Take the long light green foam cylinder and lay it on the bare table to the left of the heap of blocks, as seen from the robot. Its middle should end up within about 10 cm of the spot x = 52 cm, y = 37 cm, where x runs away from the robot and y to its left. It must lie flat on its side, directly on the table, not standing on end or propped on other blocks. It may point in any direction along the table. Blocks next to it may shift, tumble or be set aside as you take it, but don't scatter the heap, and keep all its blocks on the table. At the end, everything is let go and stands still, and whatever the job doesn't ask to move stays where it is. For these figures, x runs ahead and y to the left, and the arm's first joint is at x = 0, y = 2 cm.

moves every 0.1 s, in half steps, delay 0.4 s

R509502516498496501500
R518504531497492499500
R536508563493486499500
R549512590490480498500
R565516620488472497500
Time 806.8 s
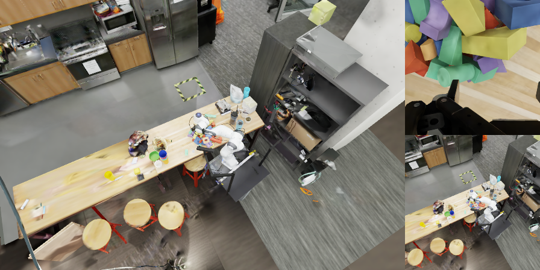C563 R486999574488599507437498422087e590999500

R573518640485466496500
R579520653482462495500
R581522657480460493500
R577524659480460493500
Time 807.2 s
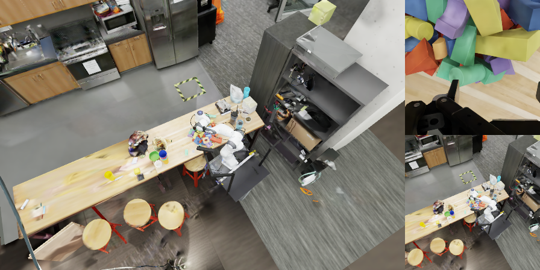C563 R492999584488599503444496418087e589999503

R572528658478460494500
R568534658479460496500
R565542657479460496500
R559548649479462496500
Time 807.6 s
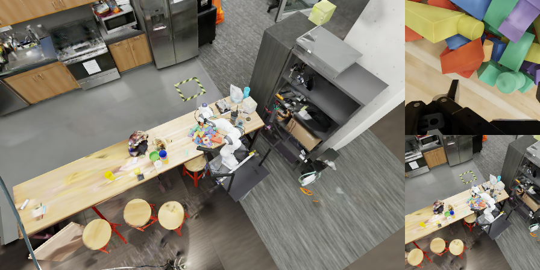C563 R504999603489599496457492410087e584999512

R554550642479464496500
R544548627483472496500
R536542615487480499500
R528532595489486500500
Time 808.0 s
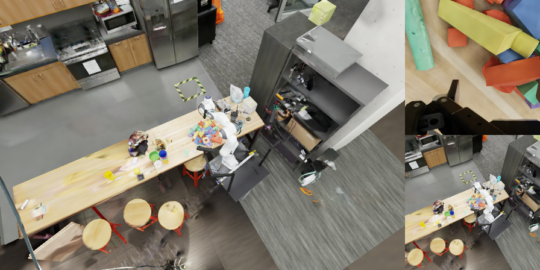C563 R518999628494599486476485404087e572999530

R523524579492492501500
R517512560494494501500
R511504545494496502500
R504496529494496502500
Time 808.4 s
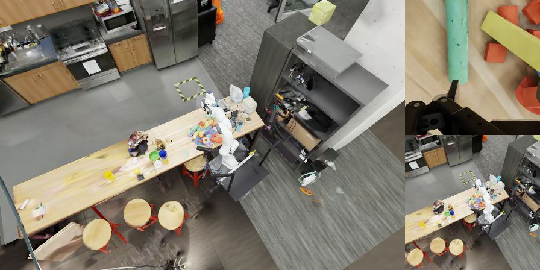C563 R526999645498598480486480403087e564999545

R500490515494498502500
R499488507
R500488504
R499488503
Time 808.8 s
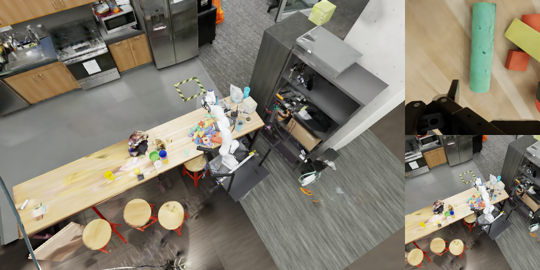C563 R529999652498598480487480403087e561999552

R499490503
R500492504
R502496504
hold
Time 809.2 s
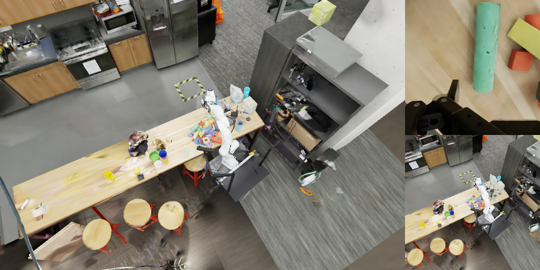C563 R528999653499598479488479403087e561999554

hold
hold
hold
hold
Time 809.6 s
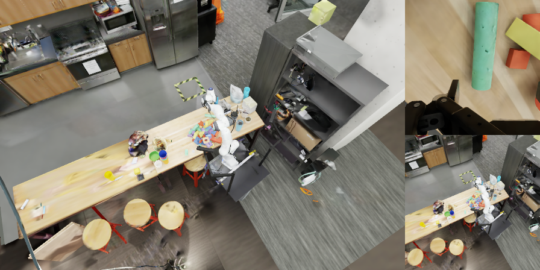C563 R529999653498597477488477403087e561999554

hold
R499516498
R499532498
R500562496503502501500
R499588492504504500500
R498602490507504501500
R496604485507504501500
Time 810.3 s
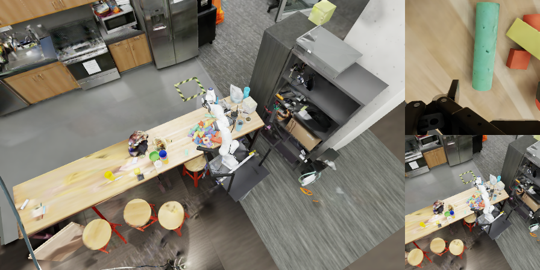C563 R529999653498597477488477403087e560999555

R492592482507502501500
R491580480507502501500
R490564482507500501500
R491552484
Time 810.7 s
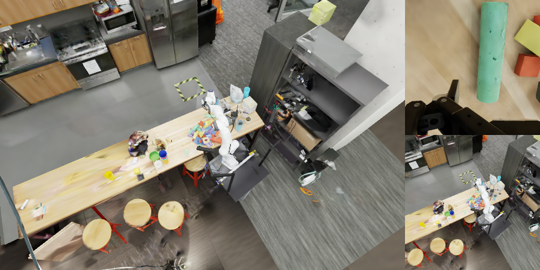C563 R529999653498597477487477404087e559999556

R492540486
R493532488
R494522492505500502460
R493514494505500502460
